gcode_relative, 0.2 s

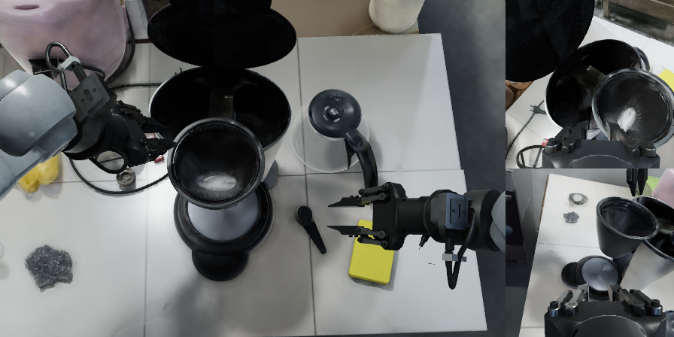R 398 -125 276, 22 68 -70, 97 -7 24, 30. L 518 120 310, 29 -45 -85, -85 -53 -2, 29. Camera 121 4 1244, 35 -1 -94, -3 -100 0

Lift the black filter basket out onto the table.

T1 G91 G1 X6.9 Y16.7 Z10.2 A-1.7 B-0.2 C4.7 S28.7
T2 G91 G1 X12.0 Y-13.8 Z-4.9 A2.6 B3.0 C2.0 S29.2
